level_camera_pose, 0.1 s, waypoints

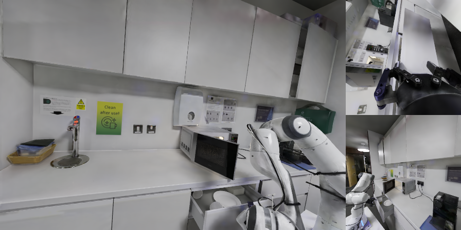R 497 568 723, 38 20 90, 16 95 -28, 88. Camera 480, 1 9 100, 100 -10 0
R624642431538520590516595472088

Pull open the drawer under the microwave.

R628651418540535585515589456088
